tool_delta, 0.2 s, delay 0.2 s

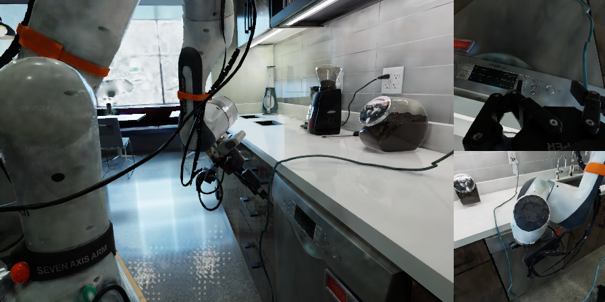R 92 328 811, 63 77 -6, -19 23 96, 79. Camera 264, -1 22 97, 100 4 0

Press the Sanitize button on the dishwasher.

R500492492502499500509
